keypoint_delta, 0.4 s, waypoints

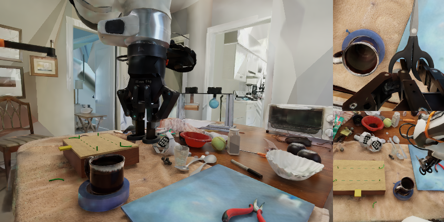R -40 76 338, -1 100 1, 87 1 -50, 19. Camera 233, 0 9 100, 100 -3 0

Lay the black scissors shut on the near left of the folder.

R532550471508500498484500498
